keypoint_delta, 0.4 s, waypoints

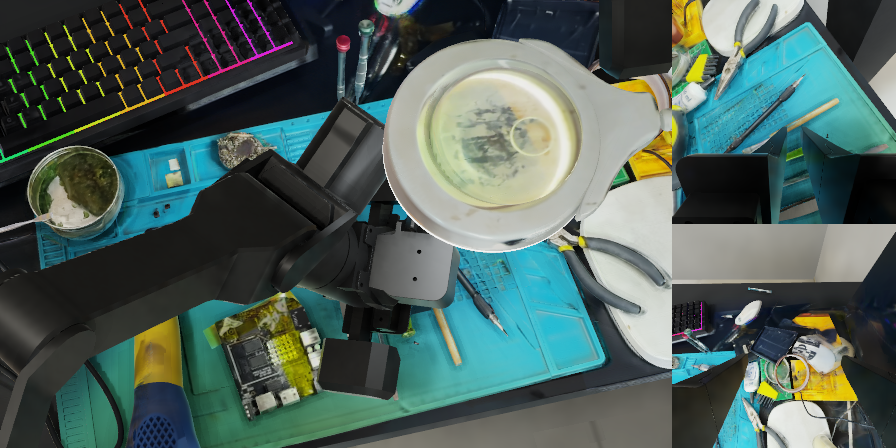R 257 545 460, -12 66 75, 99 0 16, 86. L 74 752 318, 59 80 10, -17 24 -96, 12. Camera 792, 0 89 45, 100 -1 0

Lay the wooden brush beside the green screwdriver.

R500500500500500500500500500 L495496493496504502495502511
